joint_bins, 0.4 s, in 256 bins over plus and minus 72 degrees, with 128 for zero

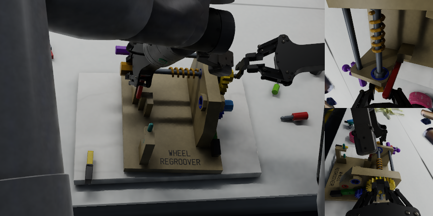R joints 77 53 -104 -69 63 -29 54, 488 -133 179, 13 93 -33, 97 -5 25, 14. L joints -113 6 132 -89 -73 57 -11, 511 74 128, 44 17 -88, -90 5 -44, 24. Camera 2 203 750, 55 -23 -81, -12 -97 19

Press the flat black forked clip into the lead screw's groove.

127 127 128 130 129 126 129 0 128 128 128 128 128 128 128 0
